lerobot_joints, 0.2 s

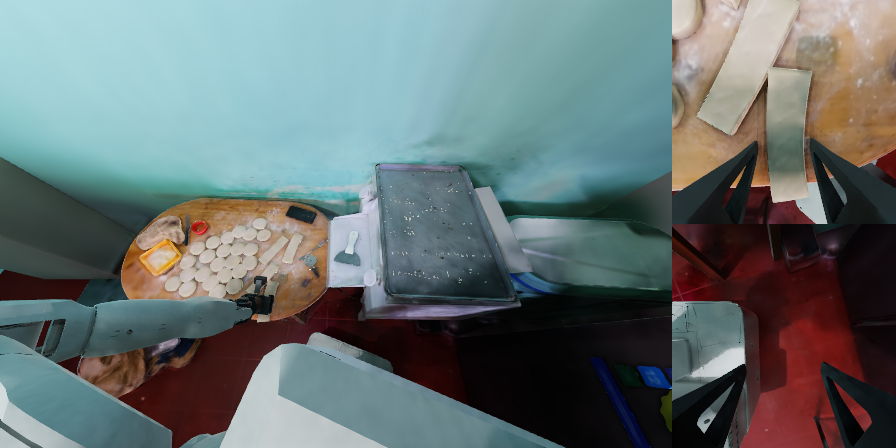R joints 30 -9 -8 49 -2 0 12, 45 -382 -235, 35 0 -94, -1 -100 0, 89. L joints -22 70 -46 -104 89 1 -33, 204 419 27, 32 8 -94, 23 -97 0, 61. Torso joints -152. Base. Head 18 58. Camera 141 73 922, 50 18 -85, 33 -94 -1
{"right_j1.pos": 29.8, "right_j2.pos": -9.1, "right_j3.pos": -8.1, "right_j4.pos": 49.0, "right_j5.pos": -2.0, "right_j6.pos": 0.5, "right_j7.pos": 11.9, "right_grip.pos": 99, "left_j1.pos": -22.0, "left_j2.pos": 69.9, "left_j3.pos": -46.0, "left_j4.pos": -103.7, "left_j5.pos": 89.0, "left_j6.pos": 0.8, "left_j7.pos": -32.9, "left_grip.pos": 68, "t1.pos": -151.8, "forward.pos": 0.0, "left.pos": 0.0, "turn_left.pos": 0.0, "pan.pos": 18.0, "tilt.pos": 58.3}

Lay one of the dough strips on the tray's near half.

{"right_j1.pos": 29.8, "right_j2.pos": -9.1, "right_j3.pos": -8.1, "right_j4.pos": 49.0, "right_j5.pos": -2.0, "right_j6.pos": 0.5, "right_j7.pos": 11.9, "right_grip.pos": 99, "left_j1.pos": -21.7, "left_j2.pos": 69.2, "left_j3.pos": -46.1, "left_j4.pos": -102.7, "left_j5.pos": 88.5, "left_j6.pos": 0.9, "left_j7.pos": -32.6, "left_grip.pos": 69, "t1.pos": -151.8, "forward.pos": 0.0, "left.pos": 0.0, "turn_left.pos": 0.0, "pan.pos": 17.9, "tilt.pos": 58.4}
